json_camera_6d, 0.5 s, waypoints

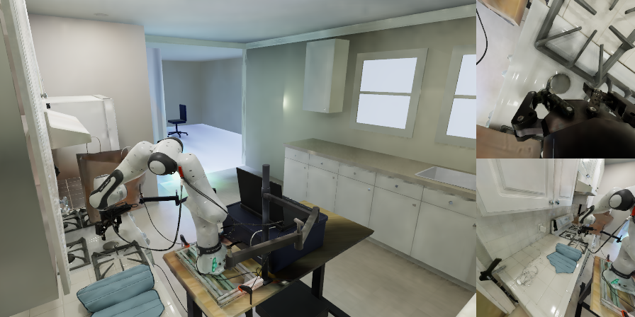R -694 423 1495, 1 96 27, -43 24 -87, 83. Camera 887, 0 -96 -28
{"arm": {"position": [-0.694, 0.423, 1.495], "rotation": [0.903, 0.109, -0.415, -0.429, 0.244, -0.870], "gripper": 0.083}}

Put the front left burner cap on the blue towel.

{"arm": {"position": [-0.713, 0.446, 1.518], "rotation": [0.900, 0.120, -0.419, -0.436, 0.252, -0.864], "gripper": 0.089}}
